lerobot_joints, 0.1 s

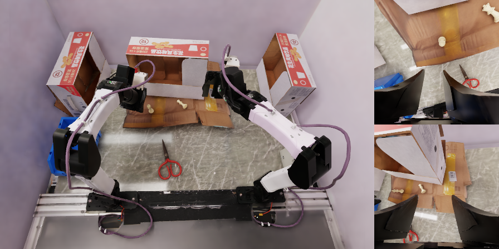R joints 31 82 71 -19 17 23, 383 -117 259, 87 17 -45, 9 -98 -20, 83. L joints -14 92 78 -48 4 4, 355 208 162, 46 -18 -87, -33 -94 2, 45. Camera -191 45 943, 50 -6 -86, -5 -100 4
{"right_j1.pos": 31.4, "right_j2.pos": 82.0, "right_j3.pos": 71.1, "right_j4.pos": -19.3, "right_j5.pos": 17.3, "right_j6.pos": 22.7, "right_grip.pos": 100, "left_j1.pos": -14.4, "left_j2.pos": 91.7, "left_j3.pos": 78.0, "left_j4.pos": -48.1, "left_j5.pos": 3.6, "left_j6.pos": 3.8, "left_grip.pos": 54}

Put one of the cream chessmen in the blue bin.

{"right_j1.pos": 31.4, "right_j2.pos": 82.0, "right_j3.pos": 71.1, "right_j4.pos": -19.3, "right_j5.pos": 17.3, "right_j6.pos": 22.7, "right_grip.pos": 100, "left_j1.pos": -16.9, "left_j2.pos": 95.6, "left_j3.pos": 81.1, "left_j4.pos": -44.0, "left_j5.pos": 1.9, "left_j6.pos": 2.0, "left_grip.pos": 54}
